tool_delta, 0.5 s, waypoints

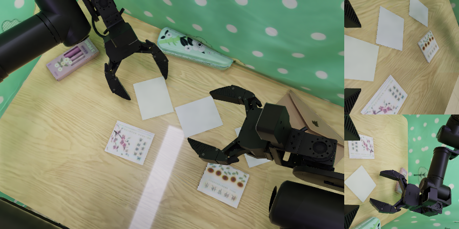R 50 601 153, -78 51 37, 43 2 90, 107. L -59 720 251, 42 70 -57, -87 12 -49, 102. Camera 765, 0 97 25, 100 0 0

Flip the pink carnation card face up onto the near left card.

R499500488506513495501 L492498513472468514500
